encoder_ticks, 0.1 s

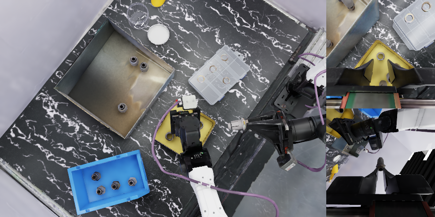R joints 96 55 47 -16 49 -107, 119 -15 316, 68 69 -26, -25 56 79, 18. L joints -43 90 42 5 1 4, 279 42 58, 52 -52 -68, -72 -69 -3, 47. Camera 274 166 1027, 8 -11 -99, -80 -59 0
3143,2674,2587,1872,2602,835,18,1559,3071,2525,2106,2059,2089,47

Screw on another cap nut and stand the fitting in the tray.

3143,2677,2586,1873,2599,838,0,1554,3093,2520,2150,2044,2066,47
